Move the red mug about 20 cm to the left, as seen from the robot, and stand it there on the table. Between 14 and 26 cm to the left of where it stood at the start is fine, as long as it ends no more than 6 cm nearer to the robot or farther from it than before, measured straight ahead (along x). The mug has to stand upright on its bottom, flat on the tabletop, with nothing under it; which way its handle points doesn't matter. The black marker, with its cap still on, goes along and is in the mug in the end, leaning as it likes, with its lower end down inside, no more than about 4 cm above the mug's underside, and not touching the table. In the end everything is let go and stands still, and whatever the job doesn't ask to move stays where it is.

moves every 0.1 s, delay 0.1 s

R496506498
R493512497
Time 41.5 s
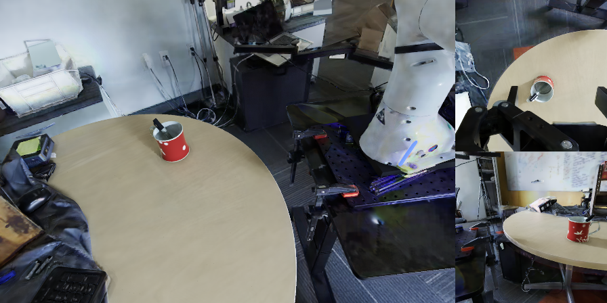C545 R476522401503598519532517407087e593462377

R483527493499502501493
R475540489499503502493
R467555484499505502487
R462565480498506502493
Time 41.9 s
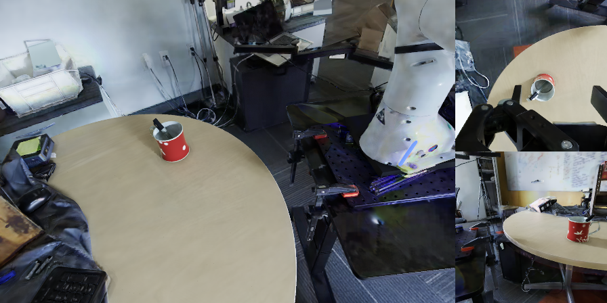C545 R472529400503598519531517407079e589462377

R459571478498507502487
R459573478497507502494
R460573480497507502488
R461572481497507503494
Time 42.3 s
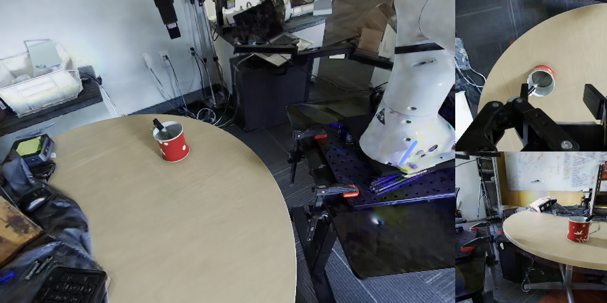C545 R461550395502598518526517405066e577463376

R462572483498507503486
R464573484498507503491
R466574485497507503486
R468576487497508503493
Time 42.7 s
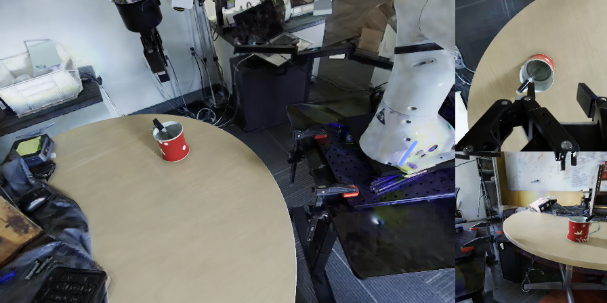C545 R449575390500599517521516404052e561467375

R472574490497508502488
R475571492498507502494
R479561495498506502492
R482551497498506502500
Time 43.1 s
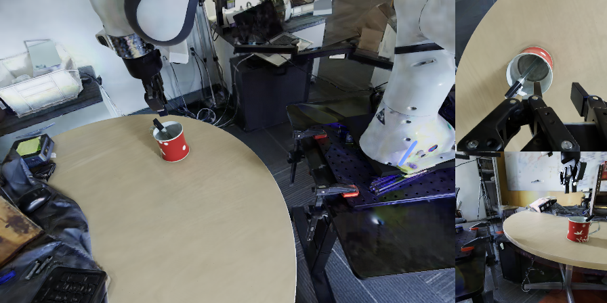C545 R444595388500599515516515402039e549472374

R486536499498505502500
R488524501498504502500
R490511501499503502500
R492503502499503501500
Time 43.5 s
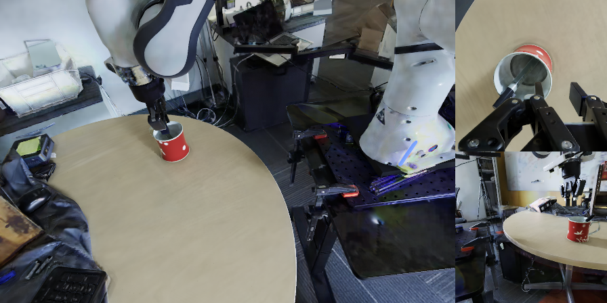C545 R442608387499599514513514402036e541478374

R493499501499503501500
R494497501499503501500
R495498501499503501500
R496499501
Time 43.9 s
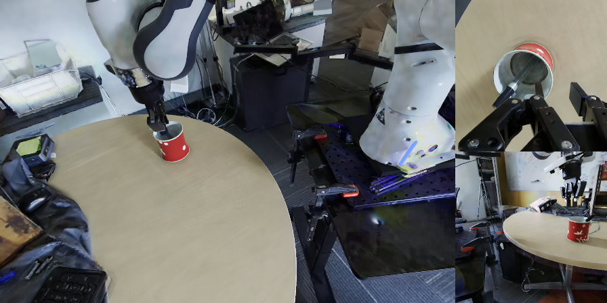C545 R441608387499599514513514402036e541478374

R497499501
R498500501
hold
hold
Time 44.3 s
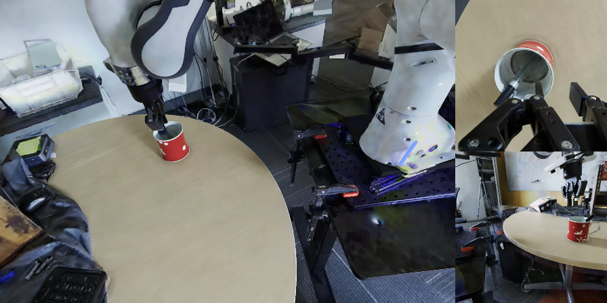C545 R440608388498599513511514401036e540478374

hold
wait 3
R498503499
R495506498
R494520500
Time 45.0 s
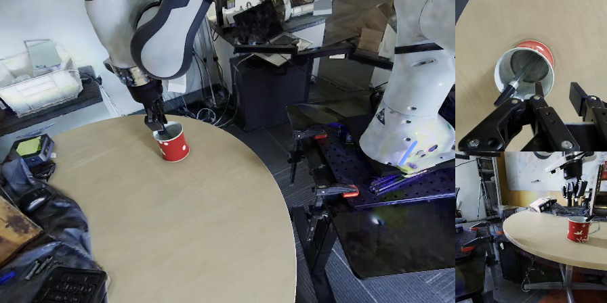C545 R440608388498599514510514401036e539479374

R494533501
R495542503
R496545505
R496540505
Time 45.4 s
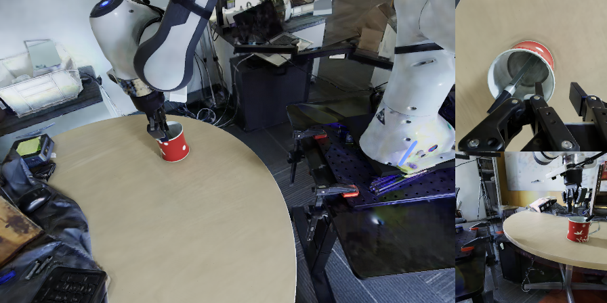C545 R440618388499599514511514401036e535483374

R495533505
R495522504
R495514502
R496507501500500501493
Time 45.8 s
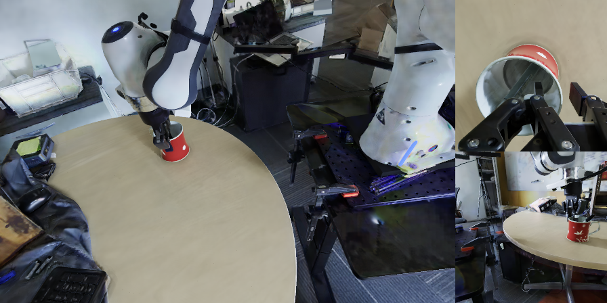C545 R439626389500599514511514401036e530487374

R497502500500500501493
R497500500500500501465
R498500500500500501471
R499500500500499501473
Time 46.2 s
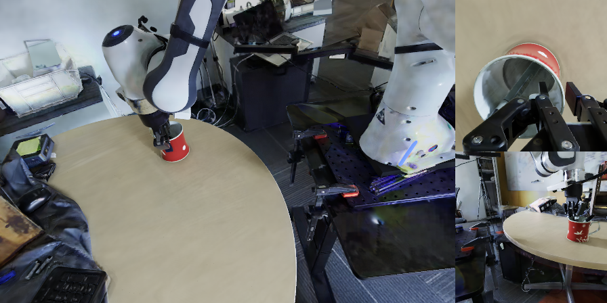C545 R439628389499599514510514401022e529488374

R499501500500499501482
R499501500500499501491
R500501500500499501494
R500497500500499501494
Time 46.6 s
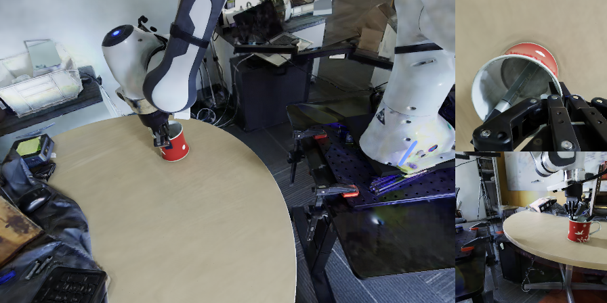C545 R438627389499599514510514401006e529488374

R500493500500500500494
R501485497
R502476495
R502474493
R503472491
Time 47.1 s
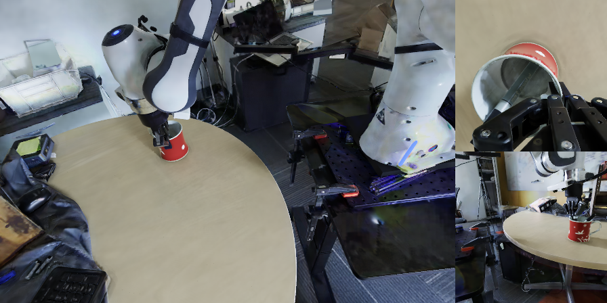C545 R438626389498599514510514401006e530488374

R504476491
R506480492
R507484494
R508485495
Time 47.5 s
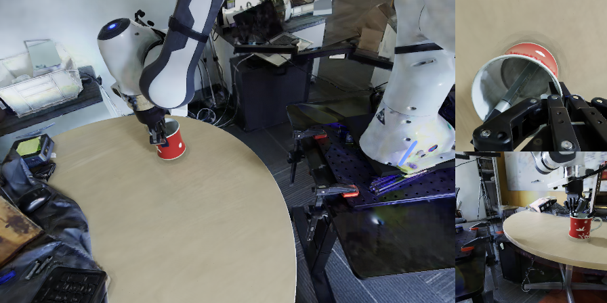C545 R437624388497599514511514402006e531487374

R508486495
R507487495
R505490496
R505494498
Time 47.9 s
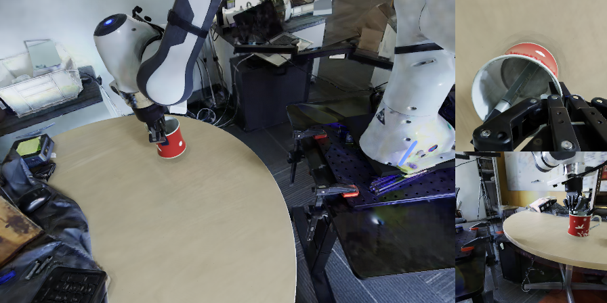C545 R438621387499599514510514402006e532486374

R504499500
R502502501
R500503501
R498502501
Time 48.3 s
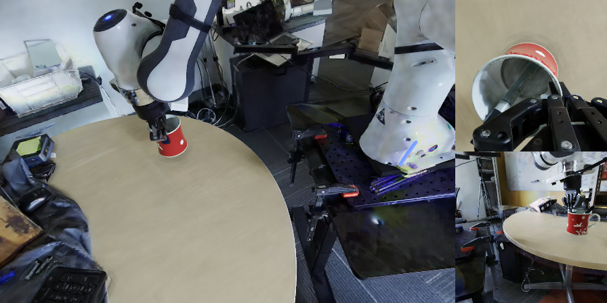C545 R439620387499599514510514401006e534484373

R497502501
R497501501
R497501501
R497501501
R497501501
R497501501
R497501501
R497501501
R497501501
R497501501
R497501500
R498502500
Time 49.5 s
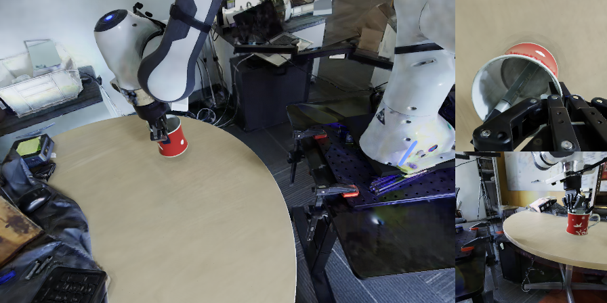C545 R439620387499599514510514401006e534484373

R498502500
R498502500
hold
hold
hold
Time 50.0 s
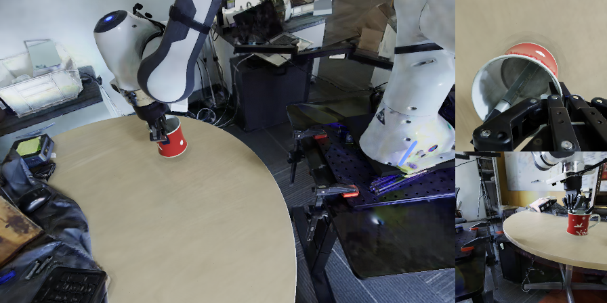C545 R439620387499599514510514401006e533485373

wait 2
R501499494
R502498489
R503498475
R505497463
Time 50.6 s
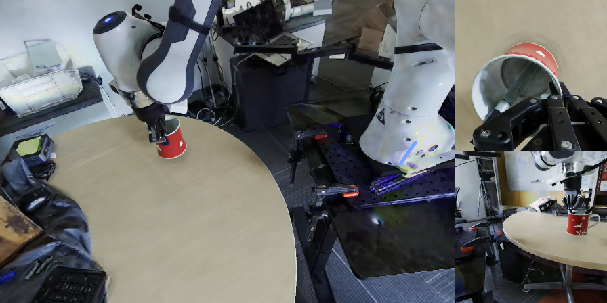C545 R438621385499599513510513401006e533485373

R506497454
R508497449
R510496453
R512496455
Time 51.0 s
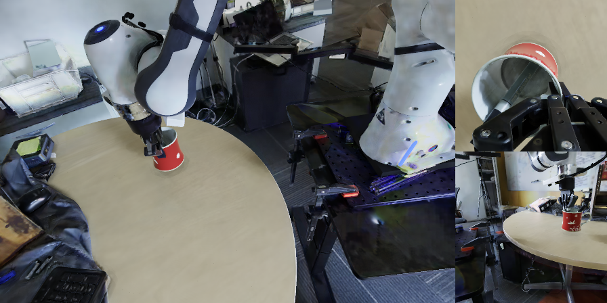C545 R438621372498599512510512401006e533485369

R514496457
R514496460
R515498459
R515500459503500498494
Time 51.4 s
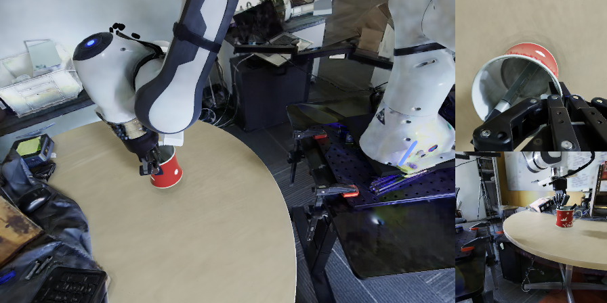C545 R439621357497599511510511401006e534485364

R513501466503500498494
R512504469503500498494
R510507472503500498494
R509510479503500498494
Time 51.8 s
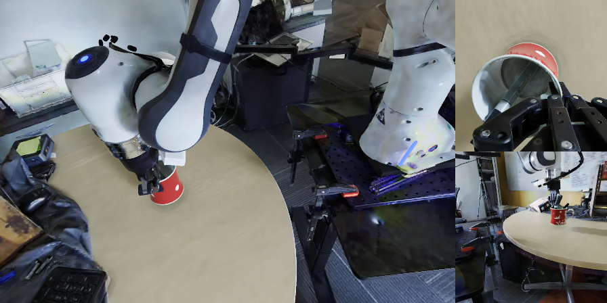C545 R442622345497599511510511401006e534485360

R506513484503500498494
R504513492503500499494
R502512498503500499494
R501509502
